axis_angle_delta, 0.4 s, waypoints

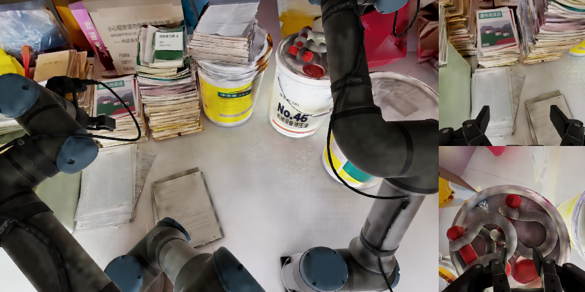R 691 -431 473, 20 -7 -98, -87 -47 -15, 42. L 372 352 421, 46 0 -89, 3 -100 2, 87. Camera -86 9 1005, 55 -2 -84, -4 -100 -1

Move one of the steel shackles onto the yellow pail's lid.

right position: 8.0 8.0 -0.3; rotation: -0.38 -0.09 0.92 32.5; gripper: 4.2
left gripper: 8.7
